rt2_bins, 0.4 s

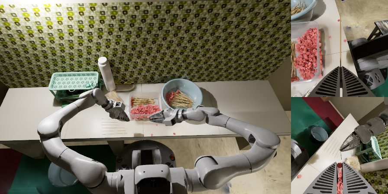R 418 -31 233, 21 79 -58, 68 31 67, 12. L 456 135 139, -12 -52 -84, -98 20 2, 2. Camera -84 34 1293, 54 -3 -84, -4 -100 1

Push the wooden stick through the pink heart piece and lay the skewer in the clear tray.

0 128 128 128 128 128 128 255 129 120 128 123 127 123 252
